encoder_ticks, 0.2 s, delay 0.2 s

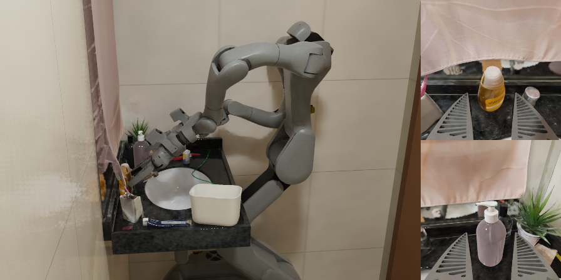R joints -98 7 -15 -125 0 -47 -23, 601 -155 110, 89 -12 -43, -13 -99 0, 92. L joints -19 22 152 -110 -134 -40 43, 663 133 85, 78 0 -62, 0 -100 0, 90. Camera 534 1786 836, -10 -93 -34, -99 10 0
932,2123,1878,630,2046,1518,1787,92,1835,2303,3782,801,518,1598,2542,90

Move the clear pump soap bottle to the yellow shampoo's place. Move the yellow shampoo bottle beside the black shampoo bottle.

973,2124,1893,694,2055,1548,1794,94,1871,2290,3767,875,501,1631,2509,92
